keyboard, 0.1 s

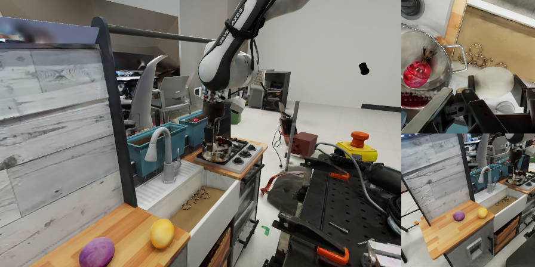R 38 301 700, -5 100 1, -24 0 -97, 48. Camera 542, 0 34 94, 100 0 0

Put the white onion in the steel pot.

> d6 r2 w11 q1 x40
